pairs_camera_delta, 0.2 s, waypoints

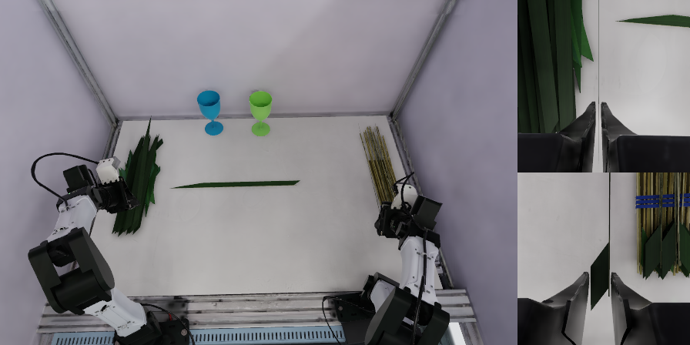R 378 156 969, -6 -18 98, 100 4 7, 20. L -389 92 992, 29 -11 95, 93 -20 -31, 2. Camera 985, -1 -55 -84

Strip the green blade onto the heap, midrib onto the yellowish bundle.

R: position x=+62 y=-25 z=+15 rotation rx=+4.6 ry=+6.4 rz=-7.1 grip=-10 | L: position x=-50 y=+9 z=+17 rotation rx=-1.9 ry=-1.3 rz=+3.9 grip=-2
